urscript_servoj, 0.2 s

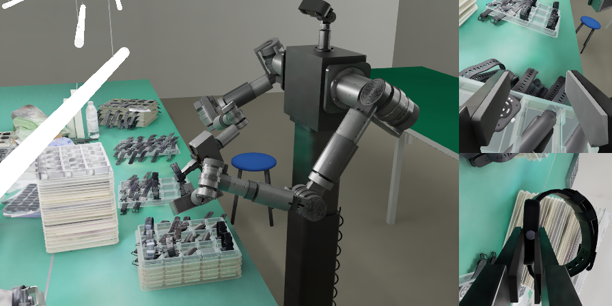R joints 150 -77 -157 -111 9 84 -37, 510 -64 196, 85 27 -45, 39 26 89, 6. L joints -124 -88 103 -77 -69 94 53, 547 155 183, -8 -87 -49, -97 -5 24, 39. Camera 936 1619 903, -32 -88 -34, -94 34 0
servoj([2.6191, -1.3517, -2.7379, -1.9296, 0.1530, 1.4670, -0.6492]) # right
rq_move(236) # right
servoj([-2.1624, -1.5353, 1.7911, -1.3447, -1.2115, 1.6329, 0.9313]) # left
rq_move(132) # left

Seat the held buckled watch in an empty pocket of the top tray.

rq_move(255) # right
servoj([-2.2549, -1.7317, 1.8118, -1.1519, -1.1822, 1.5710, 0.8433]) # left
rq_move(135) # left
